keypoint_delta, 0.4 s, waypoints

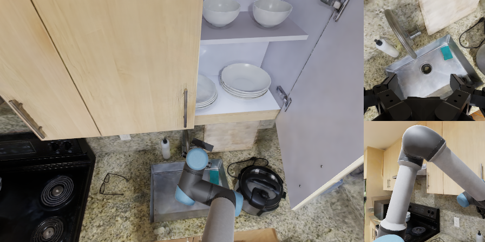R 69 840 483, 5 88 48, 92 15 -37, 85. Camera 1432, 0 75 66, 100 0 0

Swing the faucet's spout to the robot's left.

R483678558488449541504432599
